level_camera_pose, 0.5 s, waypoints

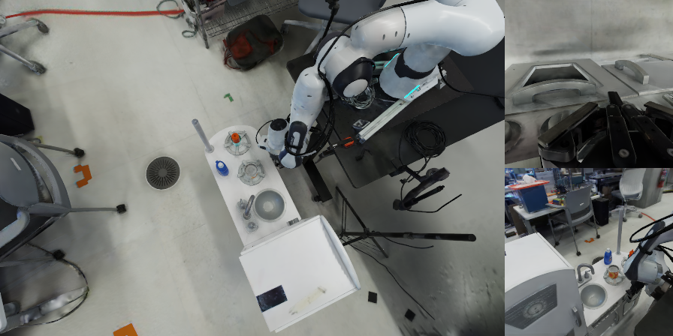R 125 1307 341, 5 97 -25, 40 -25 -88, 0. Camera 1256, 0 97 24, 100 0 0
R531827335505597475540475412000

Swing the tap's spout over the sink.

R533823340505597477540477411000
